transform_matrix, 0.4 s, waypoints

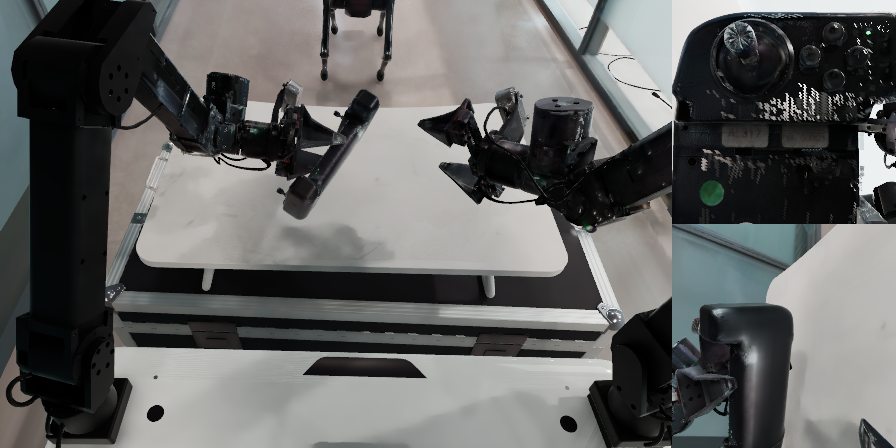R 340 -113 177, 68 66 -32, 7 -48 -87, 88. L 393 35 123, 5 -98 -19, -38 -20 90, 79. Camera -198 33 619, 66 -1 -75, 1 -100 1
right matrix: 0.733 0.067 0.677 0.340 -0.570 -0.483 0.665 -0.113 0.371 -0.873 -0.316 0.177; gripper: 0.088
left matrix: 0.924 -0.378 0.048 0.393 -0.030 -0.197 -0.980 0.035 0.380 0.904 -0.193 0.123; gripper: 0.079

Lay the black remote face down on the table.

right matrix: 0.807 0.010 0.591 0.356 -0.563 -0.293 0.773 -0.083 0.181 -0.956 -0.231 0.180
left matrix: 0.959 -0.174 0.225 0.408 0.210 -0.100 -0.973 0.025 0.192 0.980 -0.059 0.156; gripper: 0.038
